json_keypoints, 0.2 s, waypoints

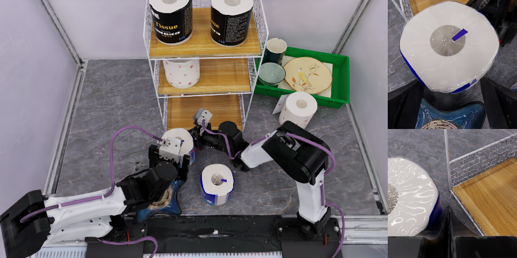R 316 85 82, 47 87 -13, 88 -48 -5, 0. L 217 118 99, 88 -27 -39, -30 -95 -4, 76. Camera -155 24 956, 49 3 -87, 0 -100 -3
{"right": {"points": [259.8, -19.6, 97.3, 307.3, 90.1, 82.2, 324.8, 80.5, 81.3]}, "left": {"points": [111.5, 149.7, 146.4, 202.6, 72.4, 97.3, 231.8, 163.4, 101.2]}}

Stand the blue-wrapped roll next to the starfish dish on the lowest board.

{"right": {"points": [227.5, -41.0, 110.2, 299.3, 55.1, 99.5, 314.2, 41.7, 98.4]}, "left": {"points": [128.4, 137.1, 154.8, 194.6, 30.8, 122.4, 250.6, 109.3, 122.9]}}
